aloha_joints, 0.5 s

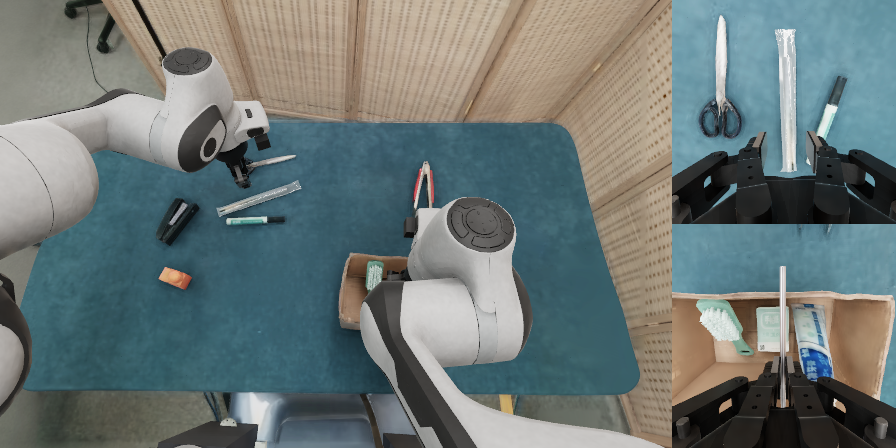R joints 4 -17 8 -156 4 139 -36, 379 -173 176, 0 0 -100, -1 -100 0, 4. L joints 22 29 -28 -108 18 132 6, 629 206 126, -1 -1 -100, -91 -41 1, 36. Camera 229 -33 852, 37 2 -93, 6 -100 0
[0.379, 0.504, -0.493, -1.883, 0.306, 2.306, 0.102, 0.42, 0.065, -0.294, 0.140, -2.727, 0.068, 2.429, -0.625, 0.05]

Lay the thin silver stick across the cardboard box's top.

[0.379, 0.502, -0.493, -1.886, 0.306, 2.306, 0.102, 0.42, 0.065, -0.294, 0.140, -2.727, 0.068, 2.429, -0.625, 0.19]
